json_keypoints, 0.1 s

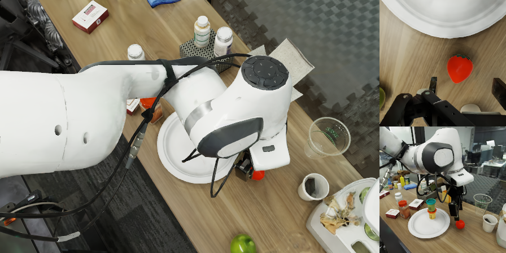R 717 -115 87, 6 -17 -98, 94 35 -1, 68. Camera 468 -210 833, 20 32 -93, 84 -54 0
{"arm": {"points": [709.9, -94.1, 205.0, 675.2, -129.9, 87.2, 758.1, -99.1, 86.7]}}

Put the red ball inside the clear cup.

{"arm": {"points": [711.5, -93.4, 203.8, 677.4, -128.4, 85.6, 760.2, -97.3, 85.7]}}
